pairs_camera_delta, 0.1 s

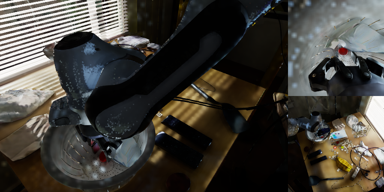R -119 165 552, 0 76 65, 86 33 -39, 48. Camera 529, 1 -76 -65

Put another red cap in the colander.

position x=+2 y=-42 z=-33 rotation rx=+0.1 ry=+0.2 rz=+0.2 grip=+1
